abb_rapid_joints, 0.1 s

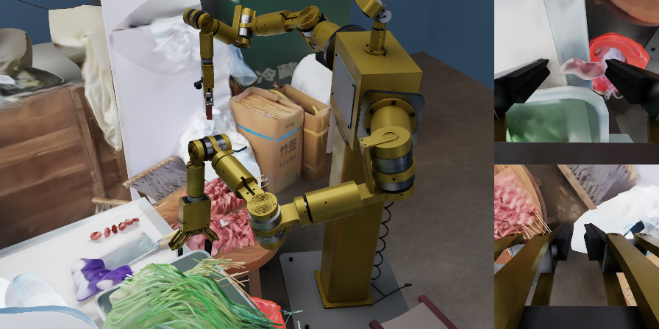R joints -38 34 67 -97 70 124 35, 430 -452 237, 1 2 -100, 5 -100 -2, 19. L joints 14 73 -13 -68 -68 97 8, 518 279 149, 7 8 -99, -95 -31 -9, 75. Camera 497 1558 1369, -9 -82 -56, -99 11 0
T_ROB_R: MoveAbsJ [-38.1,34.2,67.0,-97.2,69.5,124.4,34.7], vmax, fine, tool0;
T_ROB_R: g_MoveTo 19.1;
T_ROB_L: MoveAbsJ [13.8,72.8,-13.2,-68.2,-68.3,96.9,7.7], vmax, fine, tool0;
T_ROB_L: g_MoveTo 74.9;

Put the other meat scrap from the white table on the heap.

T_ROB_R: g_MoveTo 18.6;
T_ROB_L: g_MoveTo 66.3;
